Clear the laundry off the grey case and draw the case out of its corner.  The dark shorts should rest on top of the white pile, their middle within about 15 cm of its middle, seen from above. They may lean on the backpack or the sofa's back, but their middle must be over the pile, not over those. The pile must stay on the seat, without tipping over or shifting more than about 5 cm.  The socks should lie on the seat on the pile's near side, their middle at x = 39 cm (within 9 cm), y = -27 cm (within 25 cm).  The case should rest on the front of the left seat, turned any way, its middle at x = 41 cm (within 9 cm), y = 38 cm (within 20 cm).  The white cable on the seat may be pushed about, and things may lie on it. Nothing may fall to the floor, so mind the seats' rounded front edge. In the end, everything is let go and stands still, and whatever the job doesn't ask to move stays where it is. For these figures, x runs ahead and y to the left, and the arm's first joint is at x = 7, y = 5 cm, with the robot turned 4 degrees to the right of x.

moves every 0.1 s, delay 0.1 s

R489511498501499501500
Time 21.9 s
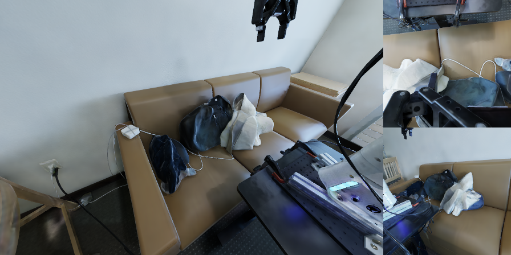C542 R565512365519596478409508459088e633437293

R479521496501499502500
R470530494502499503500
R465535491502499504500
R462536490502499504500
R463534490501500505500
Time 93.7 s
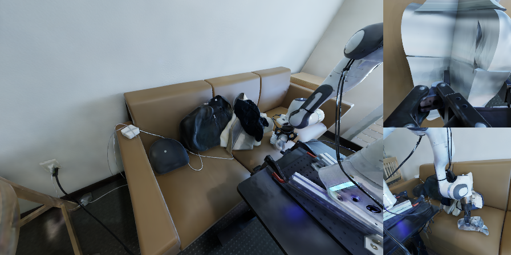C542 R690671410517598493571483431059e668504368

hold
R499476500500502501500
R497453501500504502500
R496430501501505504500
R495416500501506504500
R494410497500506505500
R493410493500506505500
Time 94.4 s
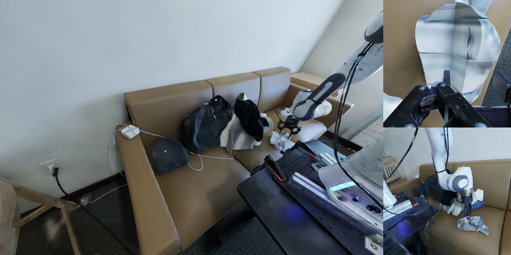C542 R689655413513599495568487427059e671491363

R488413491500506505500
R484415489500507505500
R474420486500507506500
R465424483500508507500
R453435478500512507500
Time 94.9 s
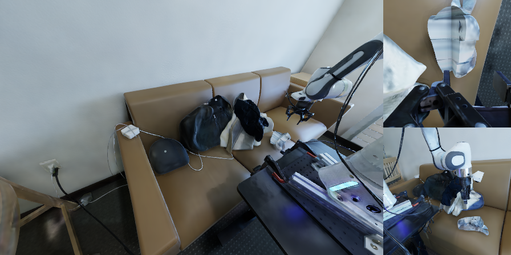C542 R684624413507600496562493422059e672467347

R444445475500516508500
R444462474500517507508
R447474475500517506508
R452483477500516505506
R466489485501513504500
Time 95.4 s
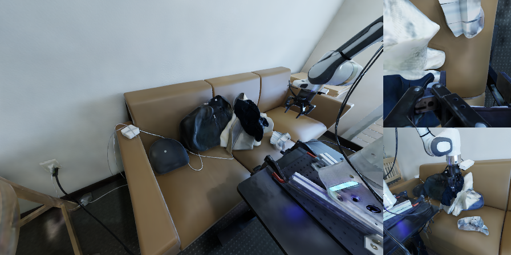C542 R665607405497600496549498413067e664452335

R466493489502513503500
R464495491502514503500
R458496491503514504500
R465496494503512503500
R464496494503512503507
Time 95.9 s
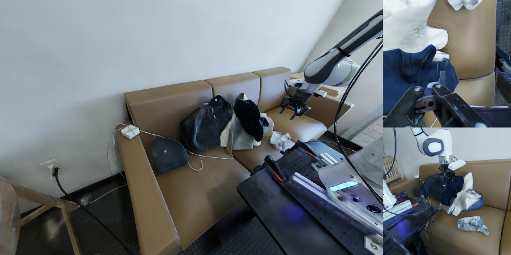C542 R650606398492600496538499408067e659449332

R463495494503513503507
R457495493503514503505
R465495496503512502500
R463495495503512502500
R462495495503512503500
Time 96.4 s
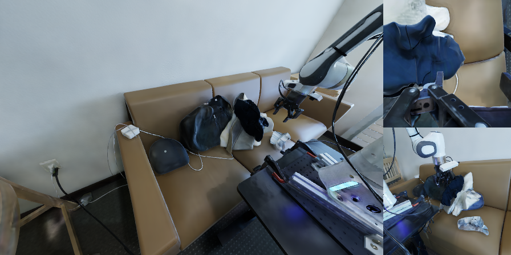C542 R637606393488599497528501404074e655447330

R456495494503514503500
R465495497502512502500
R464495497502512502507
R462495497503513503507
R456495496503514503505
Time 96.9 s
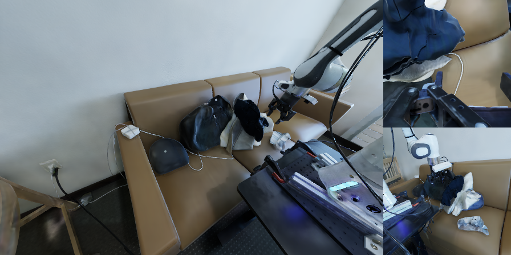C542 R623606388484599499517502401078e651446330

R464495498503511503500
R462496498503512503500
R460496499503513503500
R456497499503514503500
R460498500502512503500
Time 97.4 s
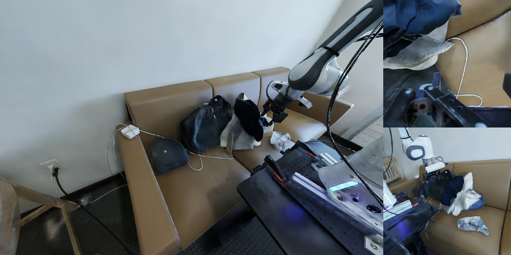C542 R610605384481598503505504400081e647446330

R462499502502511503507
R466499504502510504507
R469500505502510504505
R472501505502509504500
R475501505501508504500
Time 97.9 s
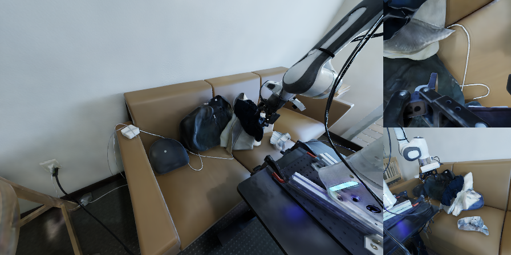C542 R599605381479598506497505400088e643446331

R478501506501508503500
R481501507501507503500
R482500507501507503500
R483501508501507503500
R483501508501507503500
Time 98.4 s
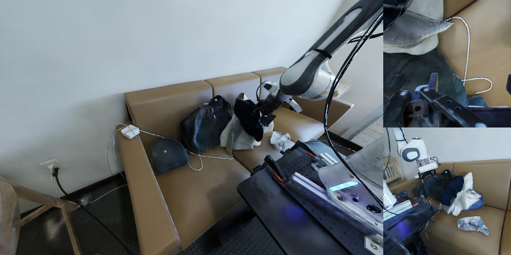C542 R594605380478597506492505400087e641447333

R484501508502506502500
R486501508501505502500
R490501509501505502500
R493501510501504502500
R494500511501504502500
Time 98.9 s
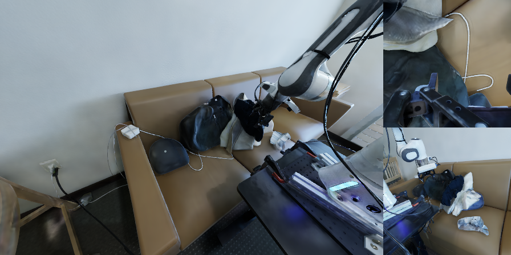C542 R591605379477597507491505401087e640447333

R494501511501504502500
R494501510501504502500
R494501507501503501500
R495501504
R497500502
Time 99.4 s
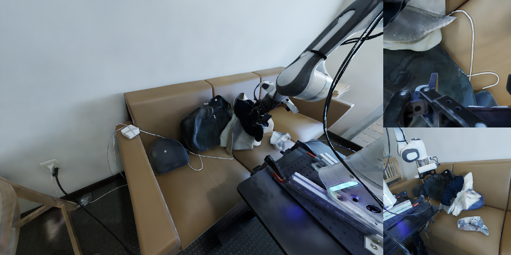C542 R590605381476597509487506401087e640448335

hold
hold
R502499500
R502499499
hold
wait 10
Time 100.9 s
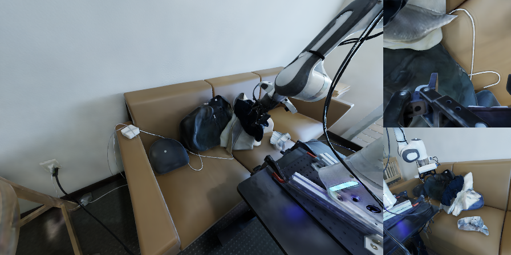C542 R589605382476597509486506401087e639448335

R486500497500503501500
R470501495500506503500
R456502493500509504500
R459503493500508504500
R456506495500509504500
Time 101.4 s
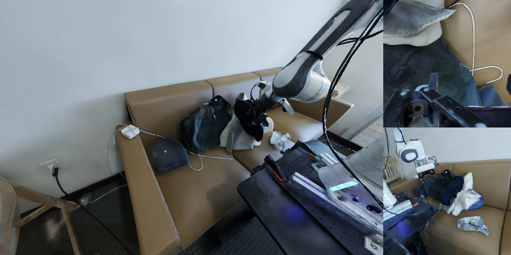C542 R583604380475596511481507402087e635448335

R455508498500510505500
R450510500499511505500
R458511500499509505500
R457512501499510505500
R456513502499511505500
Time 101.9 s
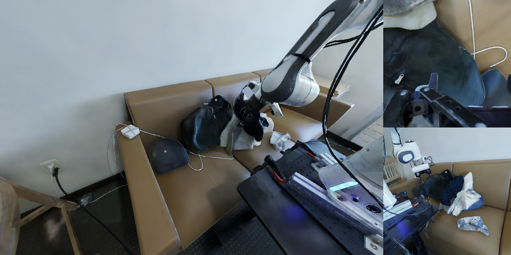C542 R568604377473595516471507405087e626450337

R451514502499512505500
R459514501498509504500
R457515501499509504500
R457516503499510503500
R452517504499512504500
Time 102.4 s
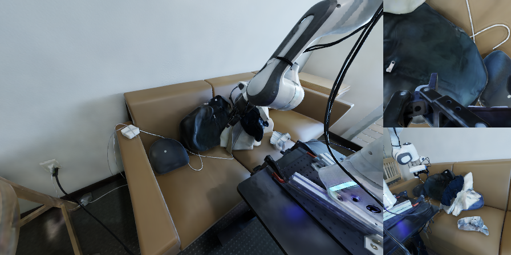C542 R553604376470593519460506408087e617454339

R460516503499509503500
R458517503499510503500
R459518504499511503500
R454519505500512503500
R462518504500509502500
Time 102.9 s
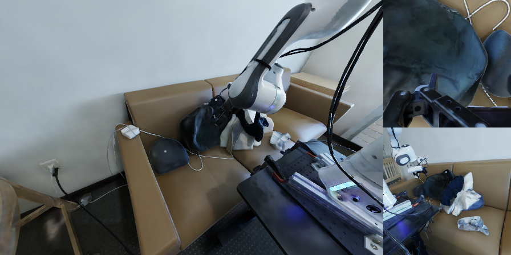C542 R538605376468592523450504414087e606458338

R460520504500509502500
R459520505500510502500
R455521507500512503500
R463520506500510502500
R461522505500510502500e459527485
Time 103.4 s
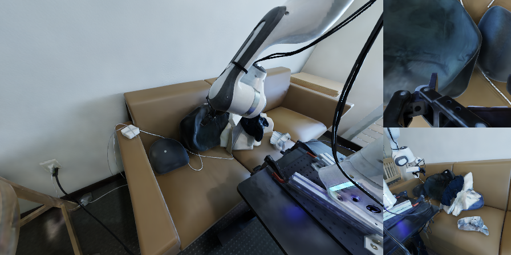C542 R522606375466590526440501420087e594463333

R460523507501510502500
R456523506500511502500
R463523504500509501500
R460523504500509502500
R458523506500509502500
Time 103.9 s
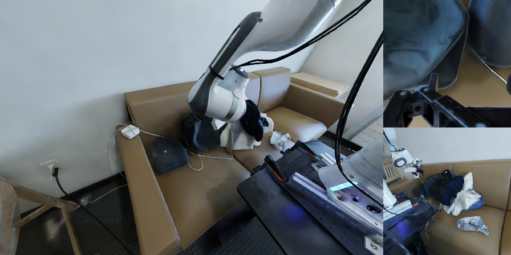C542 R508607375466588532431499428087e582469323

R454525508500510502500e449541430
R461523509501507501500e455539434
R457523509503508501500e457548431
R455525509504510501500
R454529512504511501500
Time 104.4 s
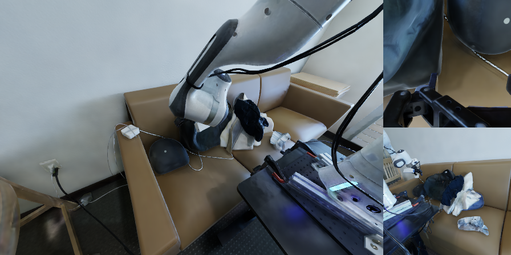C542 R493609374465588533423493437087e570476304

R465528514505508500500
R465532517505506499500
R464535519504504499500
R459537521503503498500
R467533519504502498500
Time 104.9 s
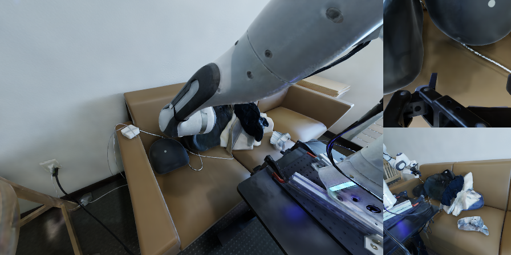C542 R479614374466586537416490447087e562491289

R469539519504500497500
R471546518504499497500
R470550518503498497500
R475546517503498497500
R479545518503497496500
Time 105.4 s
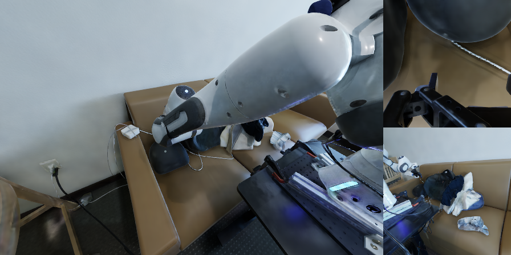C542 R467622377466586539415490449087e558507287

R483542517503497496500
R485539517503497496500
R487537515502497497500
R490534513502497497500
R493532512501497497500
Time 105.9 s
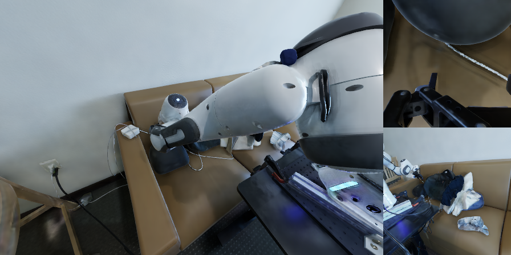C542 R461630379466585540415490449087e557520290

R495530511501498496500
R497528510501498496500
R497528510502498496500e503525519
R498528509502497496500e503524520
R500527508501497496500
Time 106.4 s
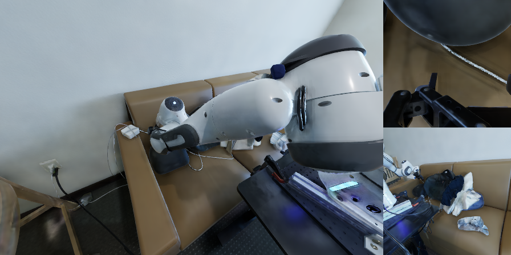C542 R458634381467585541415491449087e557525293

R502524508501497497500
R503522506501498497500
R504521505501498497500
R504521504501498497500
R505520504501498497500
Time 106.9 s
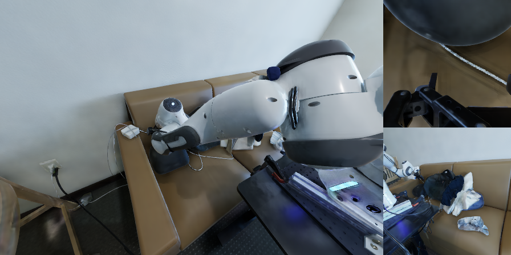C542 R457635382467585541415491449087e558527295

R505518504500498497500
R503513503
R500507502
R499501500
R498498498
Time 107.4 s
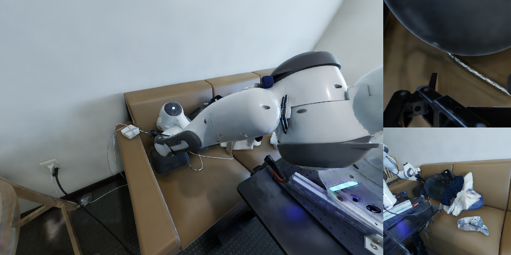C542 R458641383468585541415494447087e558531297

R499497498
R501498498
R502498499
R503498499
R503498499
R503498499
R503498499
R503498499
R502499499
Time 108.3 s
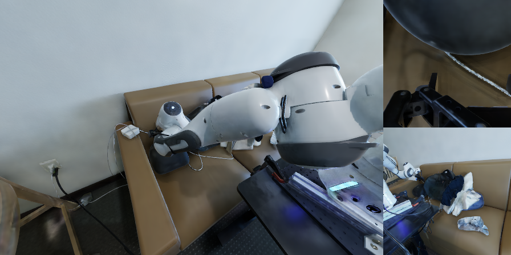C542 R457641383468586541416494447087e558531298

R502499499
hold
hold
hold
hold
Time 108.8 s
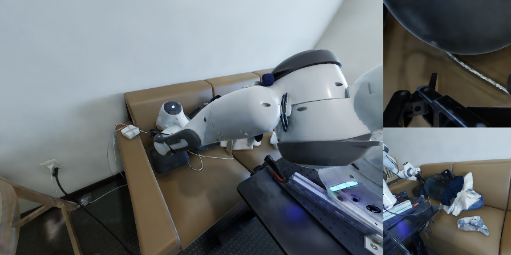C542 R458640383468586540415493447087e558530298

hold
hold
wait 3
R496512504
R494522506
R492525507
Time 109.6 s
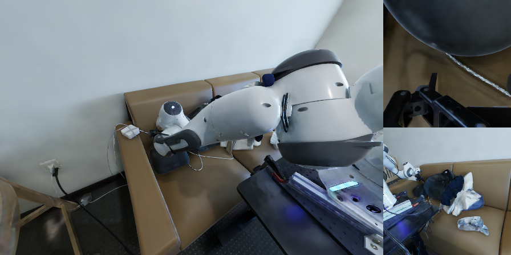C542 R458641382469586540415494447087e558531298

R490530509
R489530509
R489527508e512535526
R490525505e511531524
R490523503501500503500
